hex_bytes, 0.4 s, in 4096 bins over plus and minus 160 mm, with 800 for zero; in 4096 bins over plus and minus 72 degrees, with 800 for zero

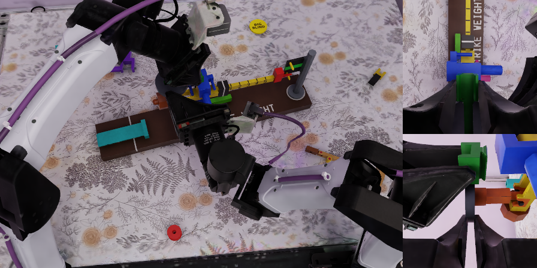R -57 614 362, -32 -4 95, -2 100 3, 10. L -17 600 410, 69 70 18, 28 -3 -96, 24. Camera 813, -1 91 42, 100 1 0

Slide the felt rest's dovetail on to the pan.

8027ED7FF800800800FFF7F9802804800800800FFF
